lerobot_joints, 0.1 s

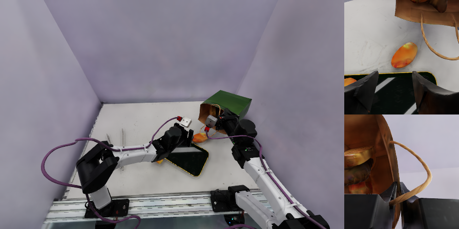R joints 4 53 36 14 -7 -81, 360 -291 308, 98 20 -5, 9 -16 98, 8. L joints -57 104 62 23 -14 -13, 318 -109 160, 71 -63 -32, -61 -78 15, 58. Camera -93 -3 819, 65 -3 -76, -4 -100 0
{"right_j1.pos": 4.0, "right_j2.pos": 52.9, "right_j3.pos": 35.8, "right_j4.pos": 14.1, "right_j5.pos": -7.1, "right_j6.pos": -80.8, "right_grip.pos": 9, "left_j1.pos": -56.6, "left_j2.pos": 103.5, "left_j3.pos": 61.9, "left_j4.pos": 22.6, "left_j5.pos": -14.4, "left_j6.pos": -13.4, "left_grip.pos": 66}

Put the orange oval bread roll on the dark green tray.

{"right_j1.pos": 3.8, "right_j2.pos": 52.9, "right_j3.pos": 46.5, "right_j4.pos": 1.5, "right_j5.pos": -7.3, "right_j6.pos": -81.2, "right_grip.pos": 0, "left_j1.pos": -54.2, "left_j2.pos": 107.1, "left_j3.pos": 66.0, "left_j4.pos": 19.2, "left_j5.pos": -6.1, "left_j6.pos": -7.9, "left_grip.pos": 75}
